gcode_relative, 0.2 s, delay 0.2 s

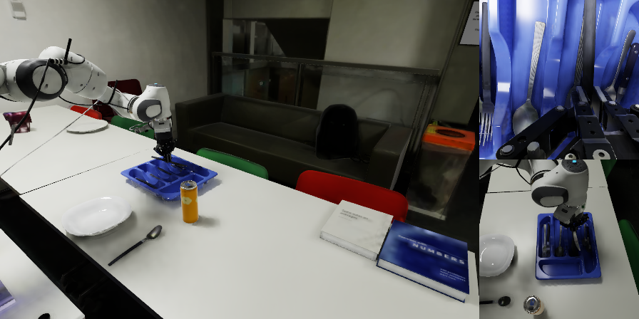R 766 85 83, 8 0 -100, 99 9 8, 11. Camera 9 -831 626, 75 51 -42, 57 -82 3

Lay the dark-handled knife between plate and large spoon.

G91 G1 X0.1 Y-0.5 Z0.1 A0.0 B0.0 C0.0 S0.3
